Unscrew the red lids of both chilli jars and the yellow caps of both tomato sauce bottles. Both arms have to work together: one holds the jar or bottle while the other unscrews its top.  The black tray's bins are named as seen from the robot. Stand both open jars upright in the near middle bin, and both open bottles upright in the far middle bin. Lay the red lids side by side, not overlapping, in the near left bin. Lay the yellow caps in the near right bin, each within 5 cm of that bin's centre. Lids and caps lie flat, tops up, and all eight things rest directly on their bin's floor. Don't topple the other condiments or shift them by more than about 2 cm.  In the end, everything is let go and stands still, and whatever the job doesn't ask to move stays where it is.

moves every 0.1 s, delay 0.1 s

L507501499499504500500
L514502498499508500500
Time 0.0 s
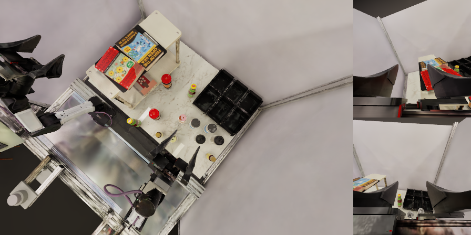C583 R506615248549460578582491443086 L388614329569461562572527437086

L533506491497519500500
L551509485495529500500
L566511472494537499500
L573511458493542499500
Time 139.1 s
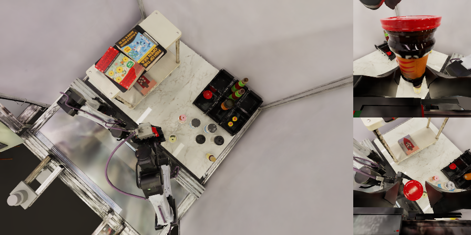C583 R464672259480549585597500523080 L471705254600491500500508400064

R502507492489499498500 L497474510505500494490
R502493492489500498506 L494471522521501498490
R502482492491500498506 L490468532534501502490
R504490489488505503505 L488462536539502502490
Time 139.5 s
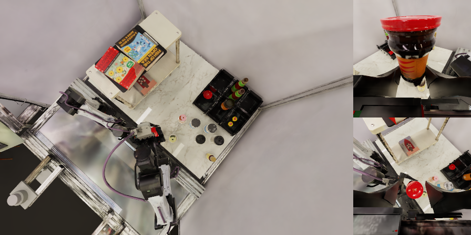C583 R463665260479550584597500524085 L471706259600497498499524403064

R505504486484510507500 L489461533539502501490
R506520482476519517500 L491469522531503500490
R507526480471527525500 L494479513525503500490
R508528480468534532500 L497482505515503498490
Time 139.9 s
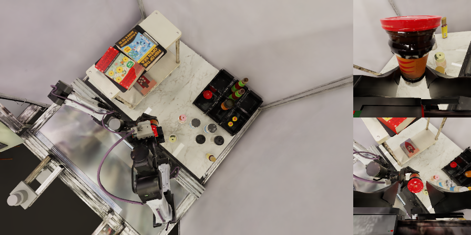C583 R464661259483554582598514512085 L468701268600505496494554416064

R507528478466538536500 L498477502508502495490
R504527476466538538500 L499470501502501492490
R502525475467537538500 L499465502498500490490
R499524475471532534500 L500463502496499489490
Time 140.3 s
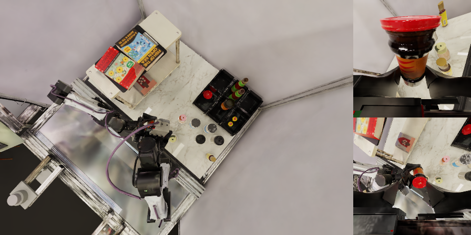C583 R467665258490567573585544471085 L467705268599512493487562422064

R497522476474527531500 L500461502496499488490
R495517477480520524500 L501462502495499488490
R495515480483515519500 L501467501495499489490
R495514483486509512500 L503474500495499491490
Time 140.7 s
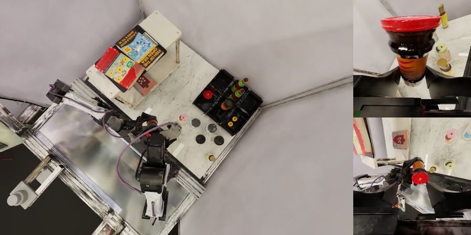C583 R468667256489574567565556449085 L467701268599508493490562422064

R496514484488505508500 L503482499497499494490
R497513485489503505500 L503489499498499496490
R498513485490502504500 L502496500
R498514486490501503500
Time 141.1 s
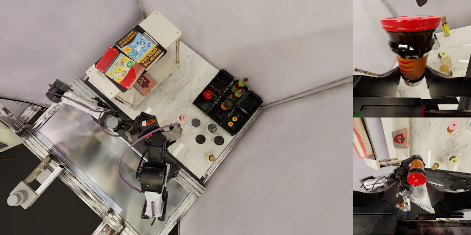C583 R467667255487574566559559445085 L468695268600500493494560420064

R499514486490501503500 L500505500
R499513487491501502500 L500507499
R499511489492501502500 L500506499
R499508492494500501500 L500506498
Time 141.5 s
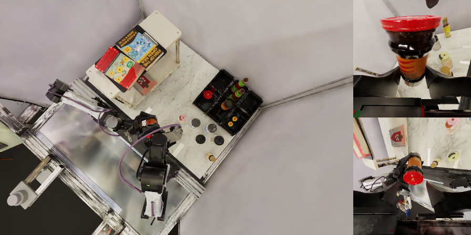C583 R467669253486578561557557441085 L468694268600499494496559420064

R499505495497500500500 L500506498
R500503499 L500506498
L500506498
L500506499
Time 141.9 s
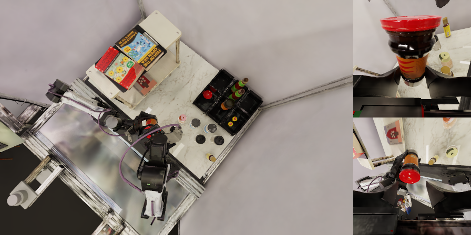C583 R467671251486580558556555439085 L468694268600499494496559419064

R500499502 L501506499
R500499501 L501506500
R500498502 L501506499
R501498502 L500505499
R500498502 L500503499
R500498501 L500502500
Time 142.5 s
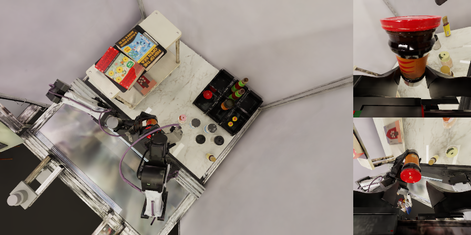C583 R467671251486580558556555438085 L468695268600500494495560420064

R500499501 L500502501
R501498501
R501499501
R501499501
hold
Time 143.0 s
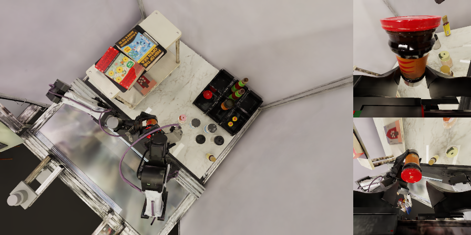C583 R467671252486580559556555439085 L468695268600500494495560420064

hold
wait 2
R499505505499500500500
R498511509498500499500
R497516512
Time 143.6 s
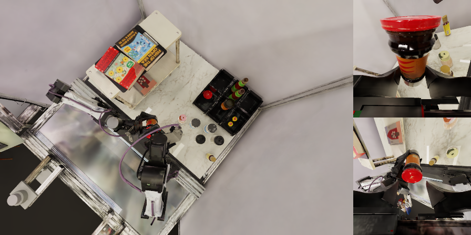C583 R467671252486579559557556439085 L468695268600501494495560420064

R497518513
R499511510
R501505506
R501501503
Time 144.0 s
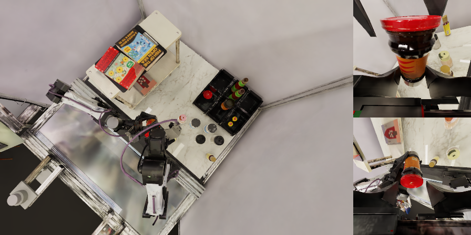C583 R466675255486580558557554439085 L468695268600501494495560420064

R500502501
R500503500499501500464
R500504500498501501464
R500503500498501501475
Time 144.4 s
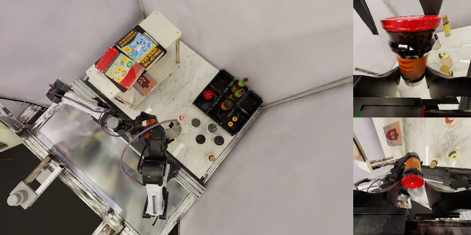C583 R466675255487580558557554438066 L468695269600501495495560420064

R499502500499500501485
R499502500499500501485
R499502500499500501485
R499502500500495497490
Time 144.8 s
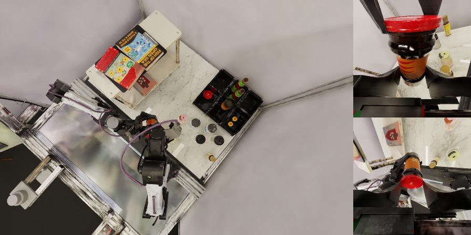C583 R466675255487580559557554438066 L468696269600501495495560420064

R499501501500491494490
R498501501502480485490
R498500501504469477490
R498499499507459471490
R500499499507455468490 L500499498
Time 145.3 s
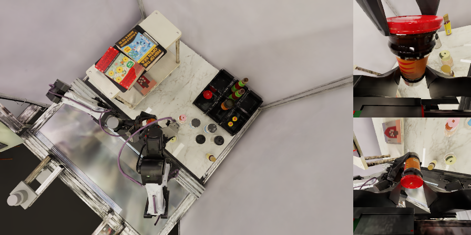C583 R465675256488580558574547451066 L468696269600501496496560420064

R500498498508453466490 L500499497
R500497498508453466490 L500497497
R501497498509453466490 L500497497
R501497499508454466490 L500496498
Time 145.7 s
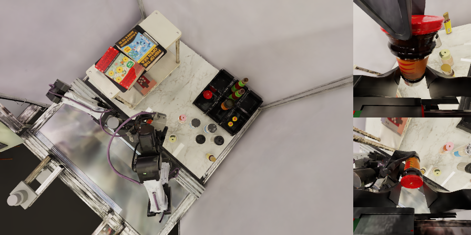C583 R464676256487581557597522491066 L468697269600502495495561421064

R501497500509454466490 L500496499
R501496500509454466490 L500495499
R502496501509455467490 L500495499
R502496501509455467490 L500495500
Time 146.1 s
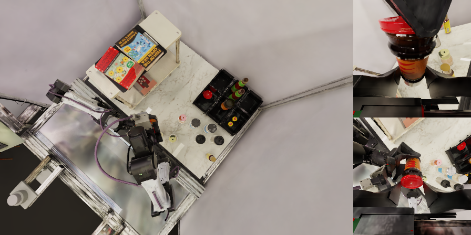C583 R464676255487581557594491534066 L468697269600503494494561421064

R502496501509455467490 L501495501
R502497501509455467490 L501496501
R502499501508456467490 L500497501
R503499501508456467490 L500497501
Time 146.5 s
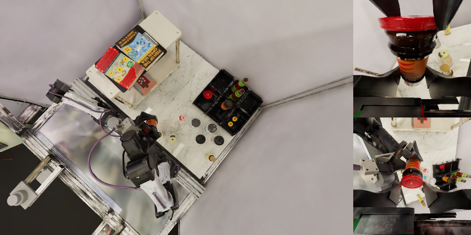C583 R463676254486581557565464567066 L468696268600502494494561421064

R503499502507461470490 L500497501
R502500502506465473490 L500497500
R501494498504474480490 L500497499
R502488494503481485490 L500497499
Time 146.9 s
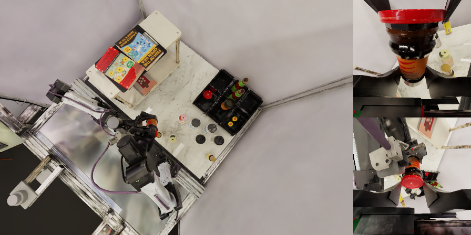C583 R464676253487581558530448580066 L468696269600502495495561421063

R503484491503488491490 L500497500
R504481489504492496490
R505486490503495498490 L500502502
R506490492502497498490 L500504502501499503490
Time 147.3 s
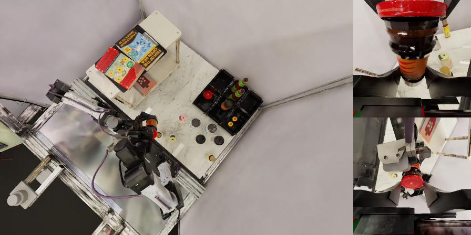C583 R463673252486580558520445581066 L468694268600498493495559420063

R505492494502498498490 L499505502501499503490
R504492495502498498490 L499505502501499503490
R504492496502498499490 L499504502501499503490
R505492497503499499490 L500504502
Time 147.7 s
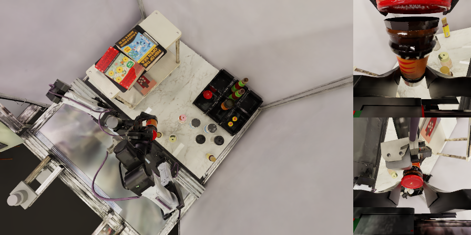C583 R463673251486581558518445581066 L468695268600500493495559420063

R505494497 L500502501
R504496498
R503498499 L500496500
L500495501
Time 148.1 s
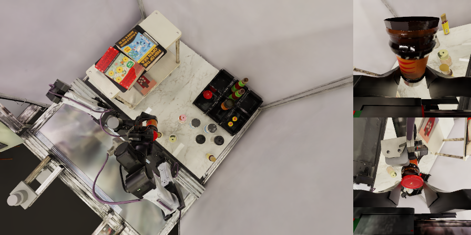C583 R464671250486579559517443580066 L468697268600503493493560421063

L500495501
L500495501
L500495500
L500496501
L500496500
L500498501
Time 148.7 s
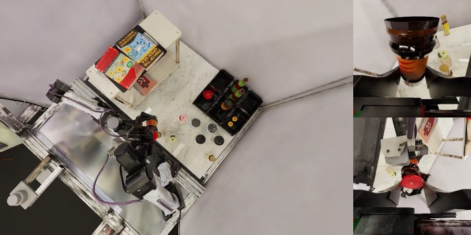C583 R465671250486579559517443580066 L468696268600502493493560420063

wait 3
R505499502500503502490
R510498503500507504490
R523493507500516509490
R531489509501522515490
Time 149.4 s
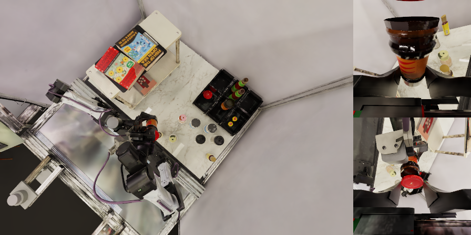C583 R468671251490579560524443579066 L468696268600502493494560420063

R539484511503527520490
R539482513504528522490
R537485518504527523490
R537487522504525523490
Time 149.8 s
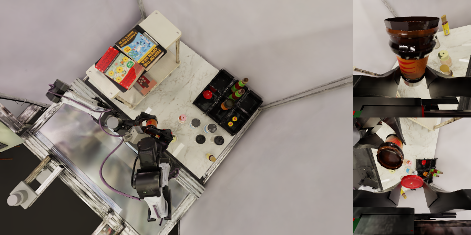C583 R486665252503575566561447558066 L468696268600502493494560420063

R540505533501518521490 L501501496496500498490
R544518542499513518490 L502501492491500497490
R541533549498503512490 L504503484481500495490
R539541555498495506490 L507509477473500494490
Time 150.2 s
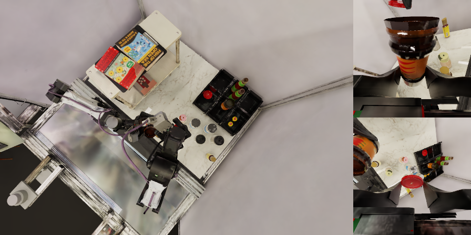C583 R503670262507579561582461542066 L468693268600497495497554416063

R537546558498490502490 L509515469467501494490
R540546560499489499490 L510520466465502494490
R543547561499489498490 L508517469466501495490
R545548560498489497490 L507511473468501494490
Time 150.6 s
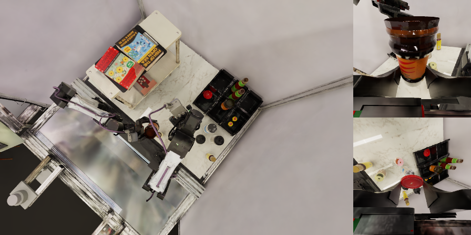C583 R516687276502584554580466550066 L470697259599489497500526403063

R545549559498490497490 L505506480474500494490
R545550557498490497490 L505502485480500495490
R545549555498491496490 L503504490488501497490
R547545555499491495490 L502507492494501500490
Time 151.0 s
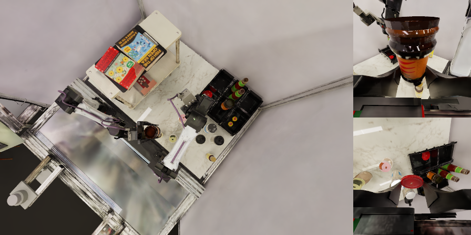C583 R527704290499588547575470558066 L471696256598483502503505400063

R547541553499492494490 L502512492499502502490
R546540549499492494490 L502515492501502503490
R539535539499493495490 L502517491503503504490
R533530532499494496490 L502518490503503504490
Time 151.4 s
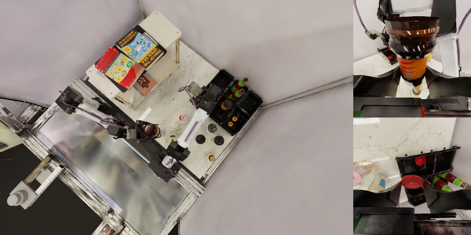C583 R542722307499591542569470566066 L471694256598480504504498400063

R524519521499496497490 L502518491504503505490
R517510515500497498490 L502514492504503504490
R509504506 L501508496503502502490
R504501500 L500504497502502501490
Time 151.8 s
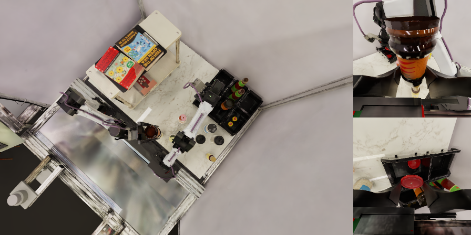C583 R548727314501591542565468568066 L472697254598482503503500400063

R502501497 L500503498
R501501497 L500503499
R501501497 L500503500
R501501497 L500503501
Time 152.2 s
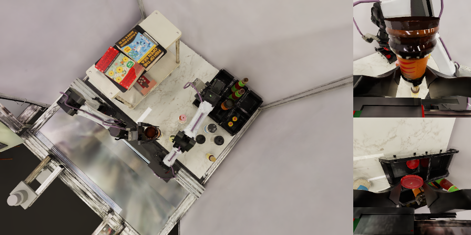C583 R549727314501591542565467569066 L472697254598482501501501400063

R501502497 L500503501
R499503498 L500503502
R498503500 L500502502
R497501501 L500502502
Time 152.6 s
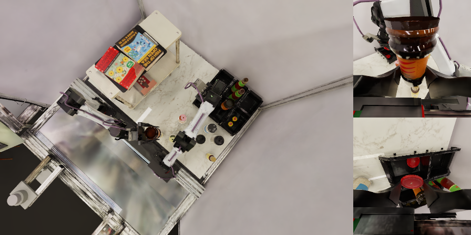C583 R550727312501591541566469569066 L472698254598483501501501400063

R497500502 L500502501
R497499502 L500502501
R498499502 L500502501
R498499502
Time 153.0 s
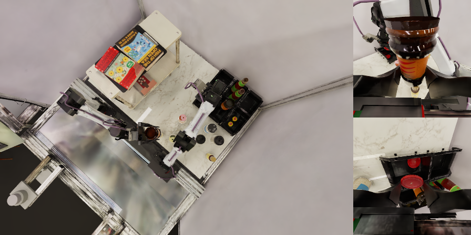C583 R549728313500591541566469569065 L472698254599483501501501400063

R499499501
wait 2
R499508499498500501490
R499517498496500503490
R499534496493499505490
R498549493490499508490
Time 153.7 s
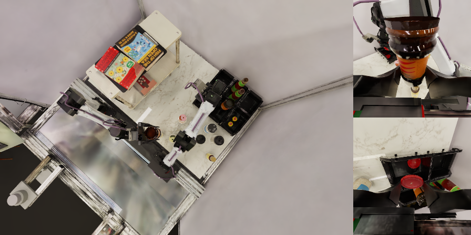C583 R549730313498592540566471570065 L472698253599483501501501400063

R498551491489499508490
R498547489489499508490
R497539488490499507490
R497534488491499507490
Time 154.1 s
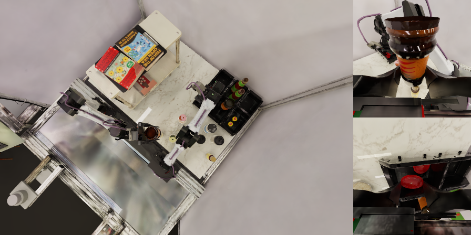C583 R548744312491595531566482573065 L472698254599483501501501400063

R497527490493499505490
R497522491494499505490
R499513492496500503490
R499508493497500502490
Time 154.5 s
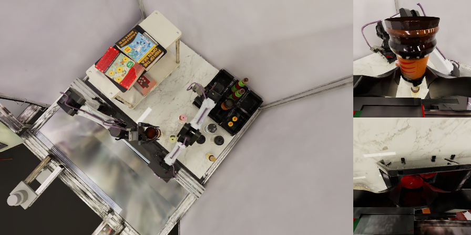C583 R547751311487596527566488574065 L472698254599483501501501400063

R500505494497500502490
R500504494498500502490
R500504494
R500504494
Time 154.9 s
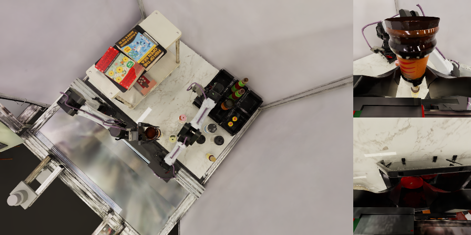C583 R547751310487596527566488574065 L472698254599483501501501400063

R500504494
R499504495
R498504497
R498503498
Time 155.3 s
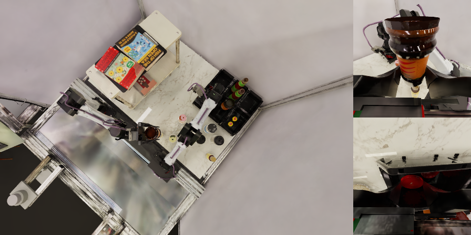C583 R548751309486596526566490574065 L472698254599483501501501400063

R498503499
R498502499
hold
R499502499
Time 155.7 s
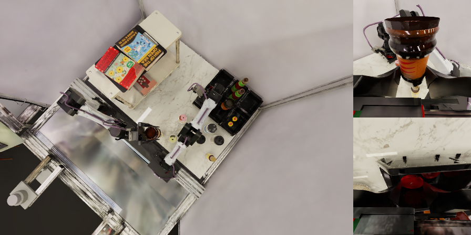C583 R548752309485596525566491574065 L472698254599483501501501400063

hold
hold
hold
hold
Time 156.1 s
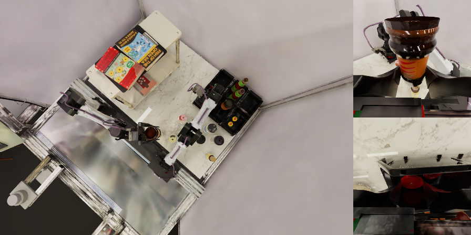C583 R547752308485596524566492574065 L472698254599483501501501400063

R501498502
R501498502
R501498502
R501498502500500499514
R501497502500500499506
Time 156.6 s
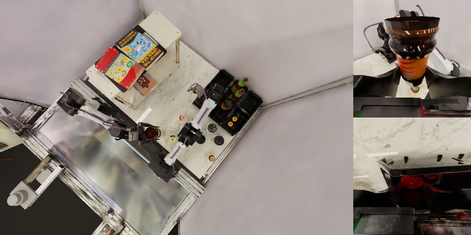C583 R547752308485596524566492574066 L472698254599483501501501400063

R501497502500500499505
R500497500
R501489502502501498500
R502482503503501497500
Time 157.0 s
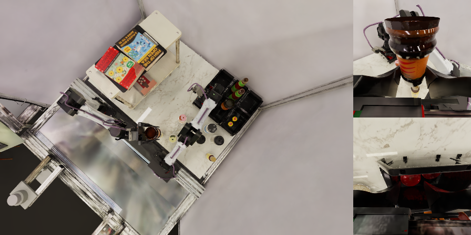C583 R548752309486596525566491574072 L472698254599483501501501400063

R503462506507502494500
R504442510512503490500
R504423511516503488500
R504410511518504486500
R492411500514505490500
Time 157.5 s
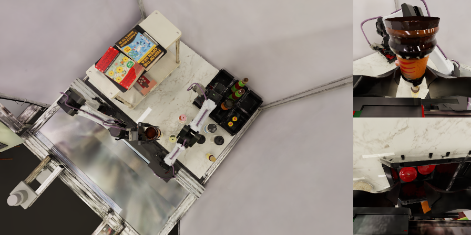C583 R549738311492594534566479572072 L472698254599483501501501400063

R480422490510505496500
R466426478506507501500
R457425470504508505500
R449423464504512508510
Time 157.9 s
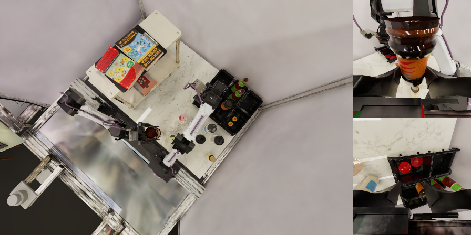C583 R543717307497591542569472567072 L472698254599483501501501400063

R444423461505515510510
R440426458507521512508
R438430456508526514500
R437434454509531515500
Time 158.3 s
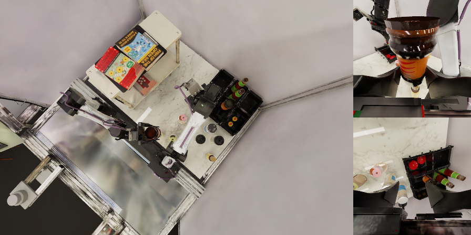C583 R528695297497588548580474554081 L472698254599483501501501400063

R437441453508534517500
R438448454507535518500
R441451455506537519500
R444452454508536518500
